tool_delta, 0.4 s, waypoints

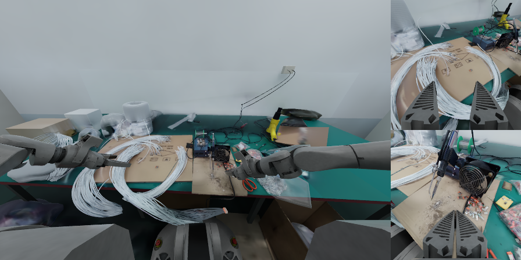R 201 542 468, -35 77 54, 84 0 54, 1. L -403 442 455, 35 71 62, 88 0 -48, 119. Base. Camera 586, 1 47 88, 100 -1 0

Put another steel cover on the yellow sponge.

R549646517529499466499 L500500500 B500500500
